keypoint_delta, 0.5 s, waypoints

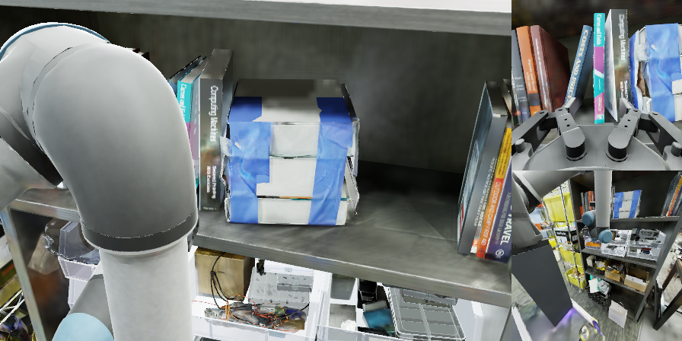R -145 400 667, 21 -17 96, 98 12 -19, 69. Camera 460, 0 47 89, 100 0 0

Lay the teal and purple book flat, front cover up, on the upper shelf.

R506500572537505494468495506
